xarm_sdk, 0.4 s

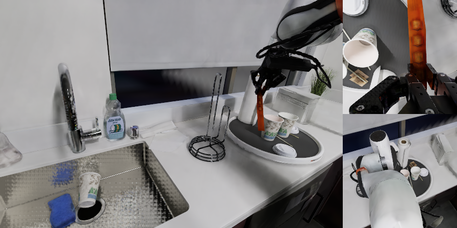R 624 -58 270, 26 -9 -96, 47 88 5, 18. Camera 125 554 450, 85 -35 -40, -37 -93 5
arm.set_servo_cartesian([623.7, -58.4, 269.7, 177.2, 15.5, 150.9])
arm.set_gripper_position(186)

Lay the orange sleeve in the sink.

arm.set_servo_cartesian([585.9, -0.5, 257.4, 177.2, 11.4, 143.7])
arm.set_gripper_position(6)
